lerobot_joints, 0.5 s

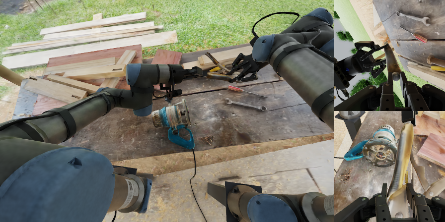R joints -84 -103 -96 -83 134 -113, 516 -198 246, -23 67 -70, 93 37 5, 33. L joints -92 -97 -128 -1 32 157, 490 -70 292, 35 -86 -38, 30 49 -82, 14. Camera 86 -8 784, 40 14 -91, 13 -99 -9
{"right_j1.pos": -83.8, "right_j2.pos": -103.2, "right_j3.pos": -96.2, "right_j4.pos": -83.3, "right_j5.pos": 134.1, "right_j6.pos": -112.8, "right_grip.pos": 38, "left_j1.pos": -92.1, "left_j2.pos": -96.7, "left_j3.pos": -127.5, "left_j4.pos": -1.2, "left_j5.pos": 32.2, "left_j6.pos": 157.1, "left_grip.pos": 16}

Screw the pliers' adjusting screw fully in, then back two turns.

{"right_j1.pos": -83.8, "right_j2.pos": -103.2, "right_j3.pos": -96.2, "right_j4.pos": -83.2, "right_j5.pos": 134.3, "right_j6.pos": -112.8, "right_grip.pos": 0, "left_j1.pos": -92.0, "left_j2.pos": -96.8, "left_j3.pos": -127.7, "left_j4.pos": -1.1, "left_j5.pos": 32.3, "left_j6.pos": 224.5, "left_grip.pos": 0}
